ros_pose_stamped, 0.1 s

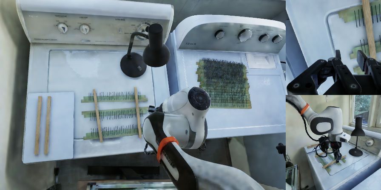R 404 -12 102, 1 3 -100, 14 99 4, 35. Camera 278 222 875, 26 -20 -95, 2 -98 21
pose: {position: {x: 0.4041, y: -0.0117, z: 0.1018}, orientation: {x: 0.069, y: 0.997, z: 0.018, w: 0.003}}
gripper: {position: 0.0351}

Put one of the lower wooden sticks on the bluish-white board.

pose: {position: {x: 0.3794, y: 0.0458, z: 0.1039}, orientation: {x: -0.039, y: 0.999, z: 0.001, w: 0.013}}
gripper: {position: 0.0358}
